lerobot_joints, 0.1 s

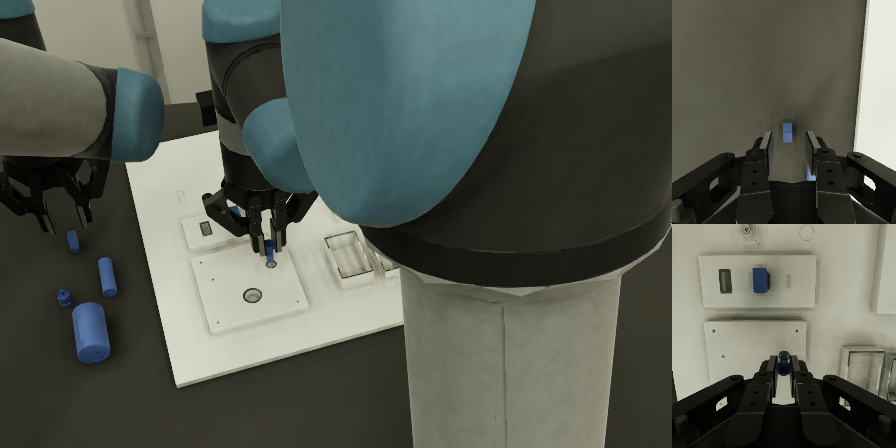R joints -169 -74 117 -134 -90 2, 471 -23 61, 1 0 -100, 15 -99 0, 11. L joints -199 -70 112 -133 -90 -27, 551 204 56, 0 0 -100, 14 -99 0, 29. Camera -126 4 716, 67 -12 -73, -17 -98 0
{"right_j1.pos": -168.8, "right_j2.pos": -73.6, "right_j3.pos": 117.0, "right_j4.pos": -133.7, "right_j5.pos": -90.0, "right_j6.pos": 2.5, "right_grip.pos": 13, "left_j1.pos": -198.7, "left_j2.pos": -69.6, "left_j3.pos": 112.2, "left_j4.pos": -132.5, "left_j5.pos": -90.1, "left_j6.pos": -27.1, "left_grip.pos": 34}

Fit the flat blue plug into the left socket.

{"right_j1.pos": -168.9, "right_j2.pos": -72.9, "right_j3.pos": 117.3, "right_j4.pos": -134.4, "right_j5.pos": -90.0, "right_j6.pos": 2.4, "right_grip.pos": 0, "left_j1.pos": -198.7, "left_j2.pos": -69.6, "left_j3.pos": 112.2, "left_j4.pos": -132.5, "left_j5.pos": -90.1, "left_j6.pos": -27.1, "left_grip.pos": 34}
